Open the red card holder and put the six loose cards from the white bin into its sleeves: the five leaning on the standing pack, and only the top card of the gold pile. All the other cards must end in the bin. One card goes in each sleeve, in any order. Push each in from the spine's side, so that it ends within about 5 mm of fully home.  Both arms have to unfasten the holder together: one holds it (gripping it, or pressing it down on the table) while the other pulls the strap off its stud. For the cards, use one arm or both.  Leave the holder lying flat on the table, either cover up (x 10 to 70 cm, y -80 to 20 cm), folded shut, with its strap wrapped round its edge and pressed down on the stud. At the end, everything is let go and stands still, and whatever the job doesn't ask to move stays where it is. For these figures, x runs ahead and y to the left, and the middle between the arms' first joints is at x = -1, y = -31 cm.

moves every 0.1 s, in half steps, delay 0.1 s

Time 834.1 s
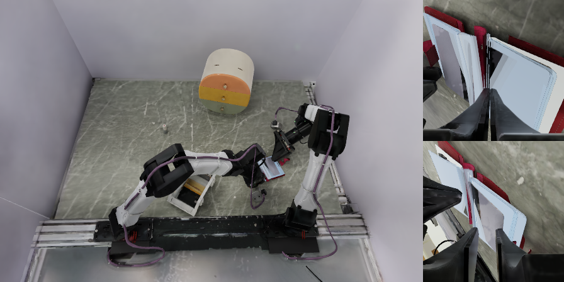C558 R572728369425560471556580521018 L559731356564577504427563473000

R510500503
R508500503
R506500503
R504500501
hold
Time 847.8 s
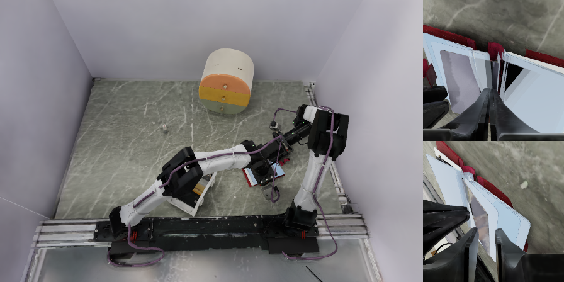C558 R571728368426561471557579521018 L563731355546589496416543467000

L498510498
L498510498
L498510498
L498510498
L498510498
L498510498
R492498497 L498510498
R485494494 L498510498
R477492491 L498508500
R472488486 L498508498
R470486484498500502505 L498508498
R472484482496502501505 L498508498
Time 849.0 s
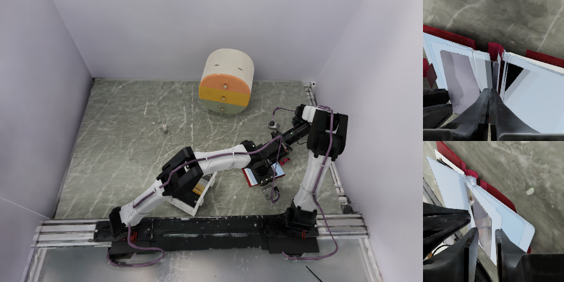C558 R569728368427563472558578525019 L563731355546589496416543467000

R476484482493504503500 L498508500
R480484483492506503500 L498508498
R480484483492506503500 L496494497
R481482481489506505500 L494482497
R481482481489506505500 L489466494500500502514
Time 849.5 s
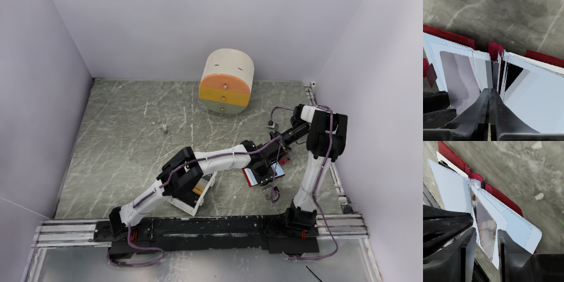C558 R568728368428564473558577527022 L563731355546589496416543467000

R479480481489506505500 L481448491500500502506
R479478481489506505500 L464426487499500504507
R479478479489506505500 L447406478
R481478479487506504500 L446388480500500502500
R483478479487506504500 L446368482500500498508
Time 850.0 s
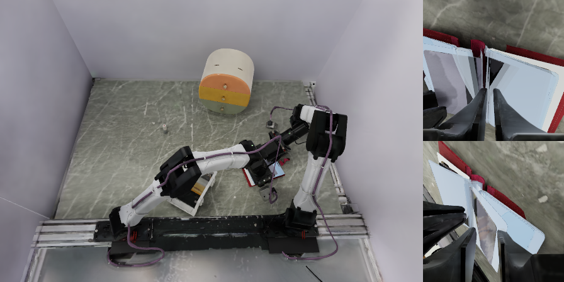C558 R567728368428564473558576528022 L557729352541591494413537467005

R483478479487508506500 L453364487503500496508
R483478479487508506500 L449378487503500496506
R483478479487508506500 L457404490
R484478484487506504500 L459418492500500498507
R488478488489506505500 L464422495500498498506
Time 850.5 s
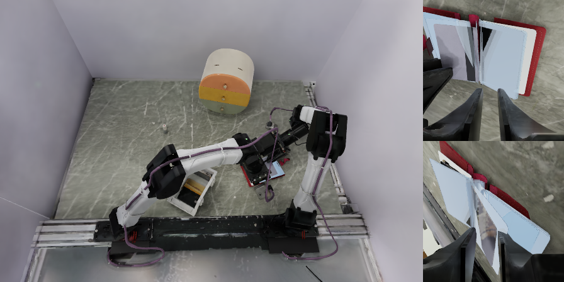C558 R566728366428564472558577526023 L551715349541591494413537467015

R491478493493506505500 L466424497
R493482493493504505500 L470420496
R497486493493502503500 L474418498503500494500
R499494494 L476422499503500494500
R503498496 L478428499503500494500
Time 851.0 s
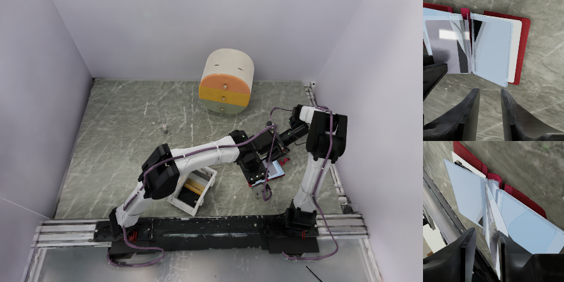C558 R565725366426561472557579522023 L547711348538592493412534466019

L480426501503500492500
R502504502 L482420501505500491500
R502504502 L485420504506500489500
R502504502 L487426504506500489500
R502504502 L491434505505500491500
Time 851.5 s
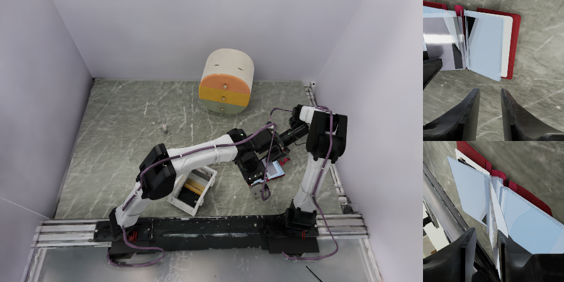C558 R565725365426561471557579521023 L545708347538592492412533466019

R502504502 L491440505505500491500
R502504502 L491444505505500493500
R502504502 L493442505505500491500
R502504502 L495446505505500491500
R502504502 L499456506505500493500
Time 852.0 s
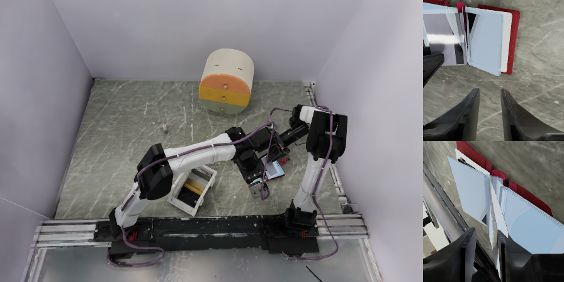C558 R565725365426561471557579521023 L544704347539592493412535466019

R502504502 L503474505
R502504502 L506494503
R502504502 L502508500
R502504502 L500512500
R502504502 L502510500
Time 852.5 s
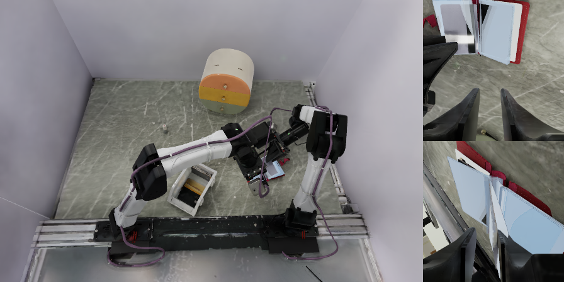C558 R565725366426561472557579522023 L544700347541591495413538467019

R502504500 L502510500
R500504500 L502510500
R500504498 L502510500
R500504498 L502510500
R502504500 L502510500
R500504500 L502510500
R497492490501500496500 L502510500
R493478479503500494500 L502510500
R484468471503500490500 L502508500
R477456466506500487500
R466456471510500485500
R460464472508500485500
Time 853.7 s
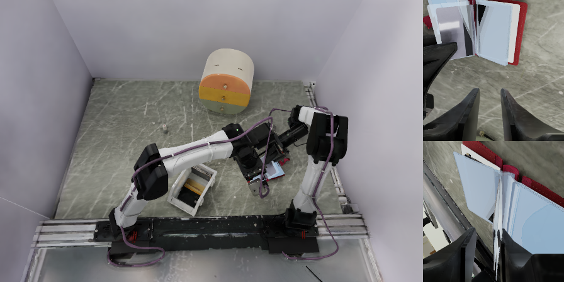C558 R563722362428564472560577522023 L544701348540591495413536467019

R457480474506502487500
R455492477506502487500
R456506482506504487500
R458514486508504485500
R463522491510506485500
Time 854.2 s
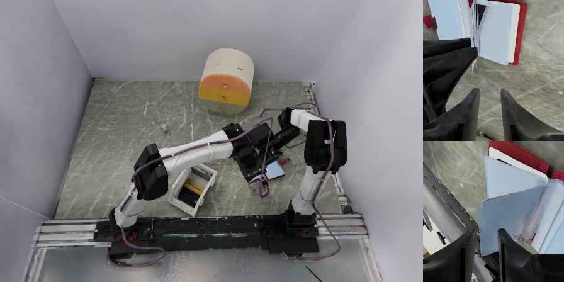C558 R553720356434570471565572525023 L544701348540591495413536467019

R469528493512506486500
R510498518509506493500
R549464541506506503500
R577456557505504509500
R591466554498502512500
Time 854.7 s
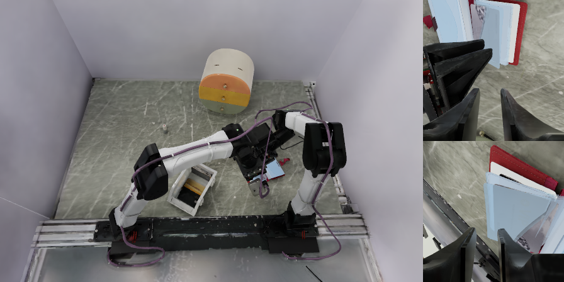C558 R552721359436573476568568526023 L544701348540591495413536467019

R587484527490496515500
R555490500488490512500
R551494499490490513500
R548496501492490513500
R555500508494492513500
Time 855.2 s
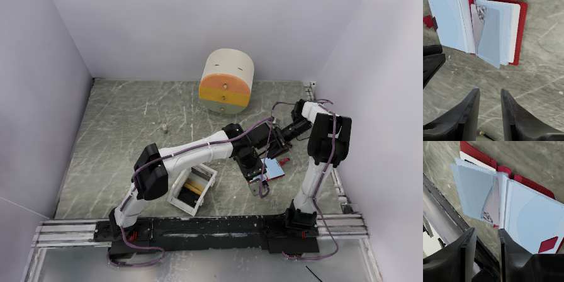C558 R567719369430567475563574524023 L544701348540591495413537467019

R556504506494494513500
R545500498494494511500
R527500494495494507500
R516504490495494505500
R510506489495496503500
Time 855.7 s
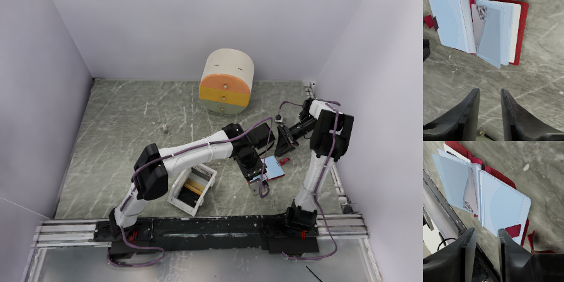C558 R574722372427563474559577523023 L544701348541591495413537467019

R509510491495496503500
R511510494
R511512494
R511510494
R509506495
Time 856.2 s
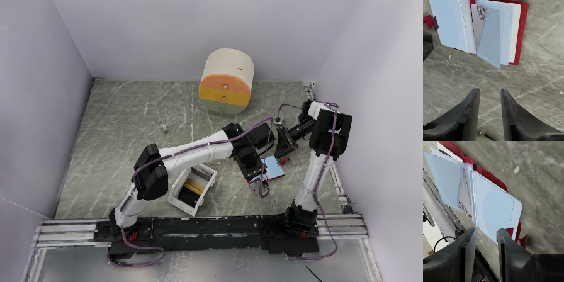C558 R575725371426561472557579522023 L544701348541591495413537467019

R509502495
R508500497
R508500497
R508500497
R508500497
R507500497
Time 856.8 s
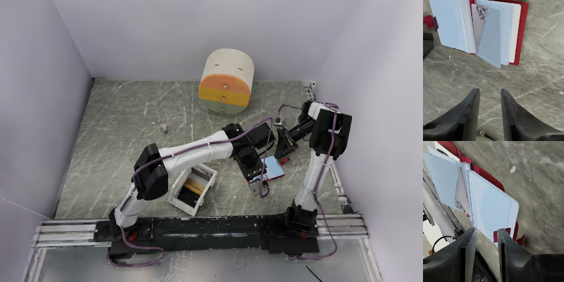C558 R575726371426561472557579522023 L544701348541591495413537467019

R505498497
R501498496
R499498496
R498498498
R498498498
